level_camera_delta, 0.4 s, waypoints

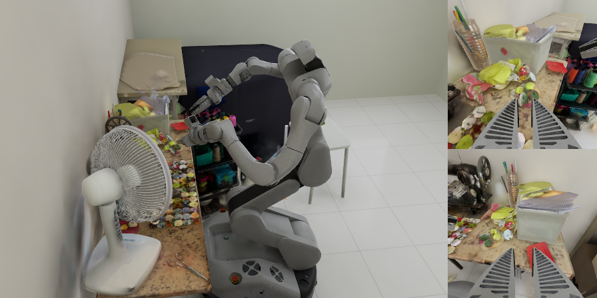R -162 1105 1975, -78 57 -25, -30 0 95, 35. L -211 1130 1720, -50 58 64, 79 1 61, 26. Base. Camera 1238, 0 56 83, 100 0 0

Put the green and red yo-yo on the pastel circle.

done
